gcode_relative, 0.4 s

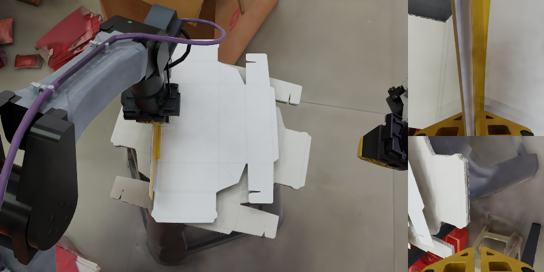R 338 -246 87, 5 49 -87, -11 -86 -50, 0. L 388 128 33, -3 0 -100, 8 -100 0, 3. Camera 118 7 700, 34 4 -94, 10 -99 0

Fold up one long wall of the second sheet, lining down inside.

T2 G91 G1 X-6.6 Y-46.9 Z1.1 A-0.2 B0.2 C-3.9 S0.0
